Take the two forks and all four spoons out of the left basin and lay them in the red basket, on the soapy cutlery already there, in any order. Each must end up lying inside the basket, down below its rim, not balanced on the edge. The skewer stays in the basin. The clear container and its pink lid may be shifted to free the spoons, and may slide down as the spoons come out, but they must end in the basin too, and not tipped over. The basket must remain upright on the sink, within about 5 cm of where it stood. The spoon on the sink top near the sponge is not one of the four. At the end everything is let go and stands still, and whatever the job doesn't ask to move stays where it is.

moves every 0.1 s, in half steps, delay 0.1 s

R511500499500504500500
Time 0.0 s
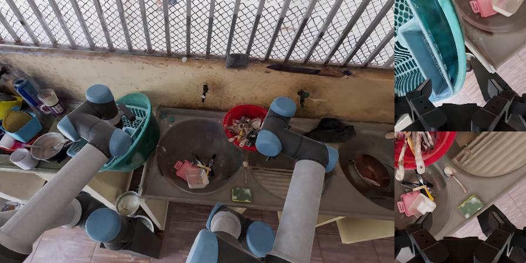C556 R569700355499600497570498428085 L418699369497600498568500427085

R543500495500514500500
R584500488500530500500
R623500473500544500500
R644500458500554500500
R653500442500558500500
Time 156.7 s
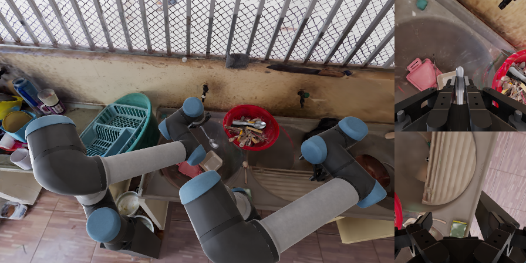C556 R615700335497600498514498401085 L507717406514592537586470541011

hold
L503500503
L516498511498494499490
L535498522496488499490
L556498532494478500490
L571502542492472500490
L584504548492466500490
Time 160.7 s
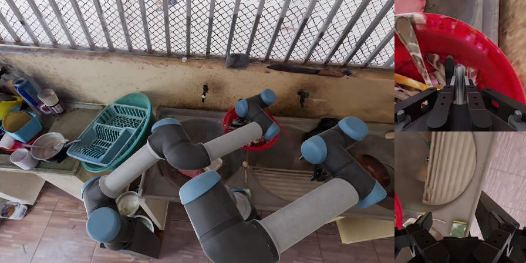C556 R615700335497600498514498401085 L567746436475594524504476597011

L498520499
L498518499
L500514500
L500512500
L500510500
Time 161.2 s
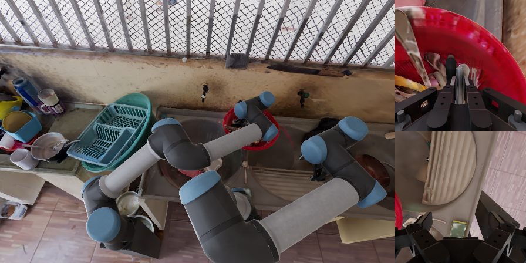C556 R615700335497600498514498401085 L566749436475594524504476597011

L500510500
L500510500
L498508499
L498506499500500500515
L498504499500500500515
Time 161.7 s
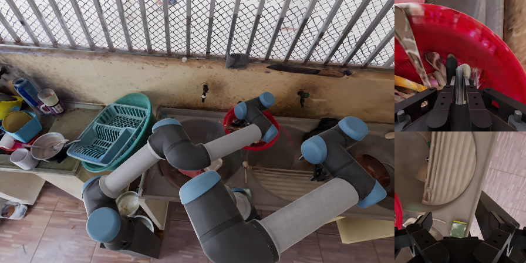C556 R615700335497600498514498401085 L566751436475594524504476597011

L500500500500500500515
L500496500500500500507
L500488500
L500484500
L500472500
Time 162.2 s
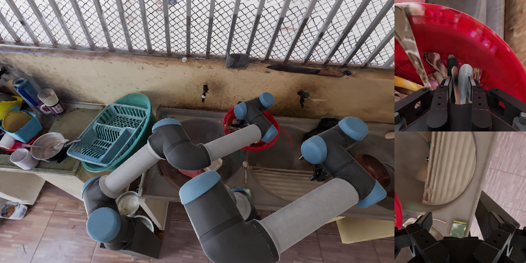C556 R615700335497600498514498401085 L566750436474594524504476597026

L500466500
L502468501
L502480501
L502488501
L502492501
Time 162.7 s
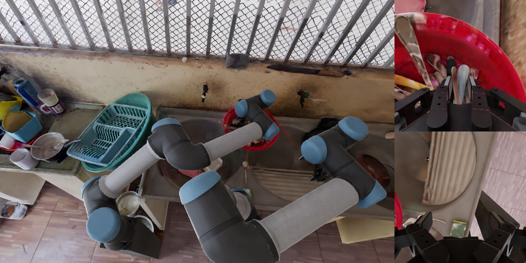C556 R615700335497600498514498401085 L566746436474594524504476597026

L502492501
L502494501
hold
hold
L500490494
L499470479499498496500
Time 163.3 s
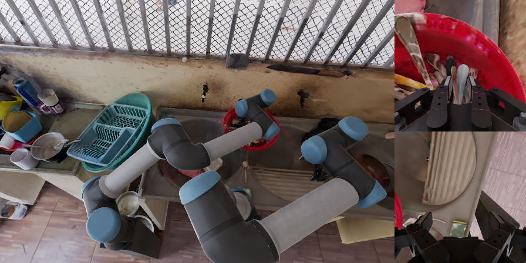C556 R615700335497600498514498401085 L566745436475594524504476597026

L495444457497498489500
L489418433495498482500
L479402411494500478500
L468394396492500475500
L455396384490500475500
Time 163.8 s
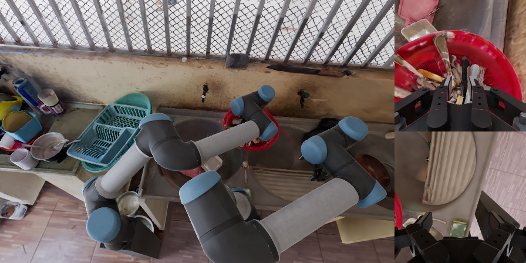C556 R615700335497600498514498401085 L563728420487597520500480598026

L442402378488500474500
L434412378490500475500
L430430385490500476500
L434446401491502481500
L446464423494502486500
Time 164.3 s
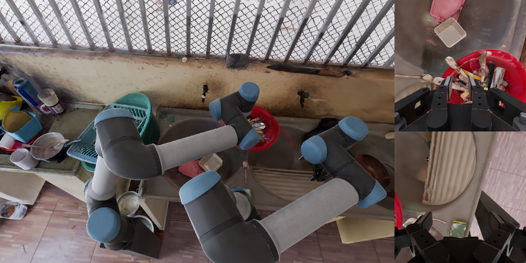C556 R615700335497600498514498401085 L548709394506599512497488599026

L466480451496502491500
L485494477
L497498495
hold
hold
